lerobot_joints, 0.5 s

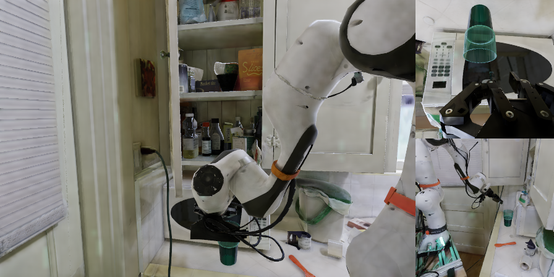R joints -23 -6 34 -145 -92 146 129, 547 20 212, 64 -48 -60, 61 79 1, 32. Camera -83 429 562, 85 -51 -10, -51 -86 -1
{"j1.pos": -23.1, "j2.pos": -5.7, "j3.pos": 34.2, "j4.pos": -144.6, "j5.pos": -92.3, "j6.pos": 145.8, "j7.pos": 129.2, "grip.pos": 36}

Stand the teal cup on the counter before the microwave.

{"done": true}
